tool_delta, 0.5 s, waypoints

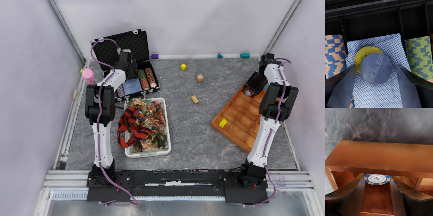R 464 939 624, 5 98 19, 74 9 -66, 38. L -215 897 725, -10 72 69, 99 1 14, 61. Camera 960, -2 87 49, 100 2 0

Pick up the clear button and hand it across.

R499501495500499499489 L500500500500499500500
